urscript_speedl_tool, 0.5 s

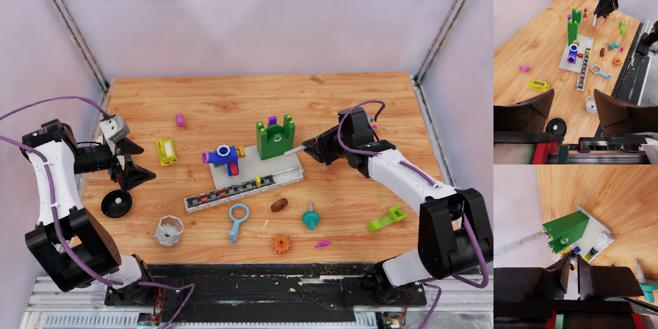R 140 810 541, -34 69 64, 35 73 -59, 13. L -277 714 442, 81 41 42, 49 -8 -87, 85. Camera 955, -3 86 51, 100 4 0

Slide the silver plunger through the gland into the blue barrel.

speedl(in_tool([-0.083, -0.035, 0.030, 0.45, -0.14, 0.12]), a=5) # right
rq_move(255) # right
speedl(in_tool([-0.068, 0.033, -0.037, 0.35, 0.23, 0.05]), a=5) # left
rq_move(0) # left
